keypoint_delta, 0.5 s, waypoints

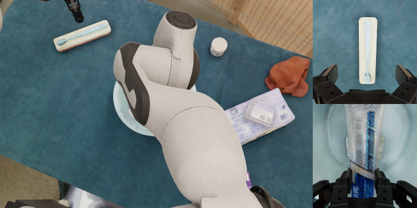R -19 924 296, -22 95 -23, 75 1 -66, 30. L -247 857 556, 0 100 0, 39 1 -92, 85. Camera 1030, 0 96 28, 100 0 0

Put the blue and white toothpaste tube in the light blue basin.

R500545496522500481477499521 L500500500502500496498500504
